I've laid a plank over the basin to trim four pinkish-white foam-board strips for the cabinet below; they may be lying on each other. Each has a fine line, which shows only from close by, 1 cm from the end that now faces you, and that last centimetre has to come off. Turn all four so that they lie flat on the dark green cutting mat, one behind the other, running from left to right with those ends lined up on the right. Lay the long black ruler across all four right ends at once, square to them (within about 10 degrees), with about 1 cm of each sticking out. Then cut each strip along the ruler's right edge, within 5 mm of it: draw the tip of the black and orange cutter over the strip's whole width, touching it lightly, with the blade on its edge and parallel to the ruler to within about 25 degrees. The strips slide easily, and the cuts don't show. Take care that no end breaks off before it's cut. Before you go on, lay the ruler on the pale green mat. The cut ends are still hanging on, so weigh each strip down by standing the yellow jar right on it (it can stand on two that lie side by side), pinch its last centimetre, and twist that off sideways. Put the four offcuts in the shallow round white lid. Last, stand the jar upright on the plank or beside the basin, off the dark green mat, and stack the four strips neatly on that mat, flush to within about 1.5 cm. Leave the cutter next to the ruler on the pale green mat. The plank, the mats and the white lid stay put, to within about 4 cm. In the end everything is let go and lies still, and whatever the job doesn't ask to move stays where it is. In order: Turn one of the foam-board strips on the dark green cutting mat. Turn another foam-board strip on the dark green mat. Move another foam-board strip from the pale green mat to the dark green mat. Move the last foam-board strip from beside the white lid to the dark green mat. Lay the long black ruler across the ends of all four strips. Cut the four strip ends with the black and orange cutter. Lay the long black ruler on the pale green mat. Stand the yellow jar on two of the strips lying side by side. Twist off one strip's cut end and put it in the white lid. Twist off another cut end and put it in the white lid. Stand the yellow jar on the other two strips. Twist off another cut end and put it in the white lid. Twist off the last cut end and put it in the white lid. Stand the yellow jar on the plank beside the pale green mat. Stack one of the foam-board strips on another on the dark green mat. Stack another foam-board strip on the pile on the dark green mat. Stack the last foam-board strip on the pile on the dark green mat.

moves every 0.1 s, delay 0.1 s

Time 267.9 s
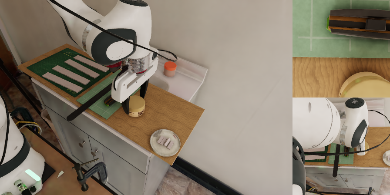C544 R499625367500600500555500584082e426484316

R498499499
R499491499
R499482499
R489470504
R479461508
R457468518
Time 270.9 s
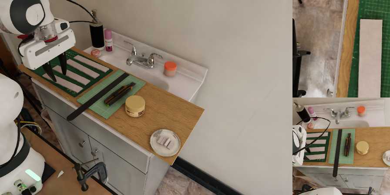C544 R424621398500600501546499589043e410484306

R496507506
R498506503
R500504500
hold
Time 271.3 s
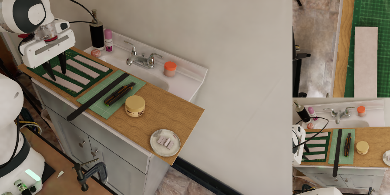C544 R423623400499600500547500588043e411484310

R502498498
R503497498
R503497498
R503497498
R502497498
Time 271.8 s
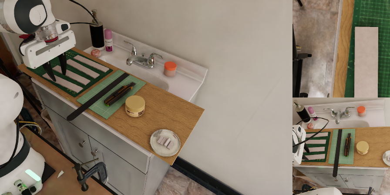C544 R423624400499600499547501588043e411484311

R501497498
R501497498
R501497498
R501503498
R501509498
R500514497
R500518497
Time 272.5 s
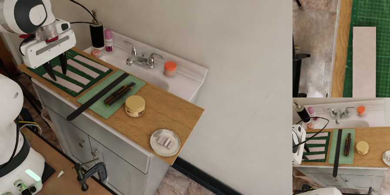C544 R423624400499600500547500588043e411484311

R500520497
R500521498
R500520499
R499519500
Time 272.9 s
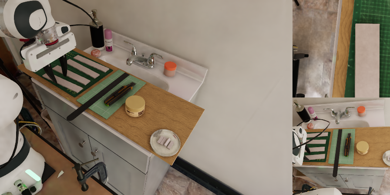C544 R423626399500600502547499588043e411484313

R499518500
R499516500
R500514500
R500512500
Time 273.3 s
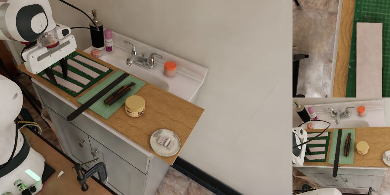C544 R423628399499600501547499588043e412484315

R500511500
R500511500
R500511500
R500510500
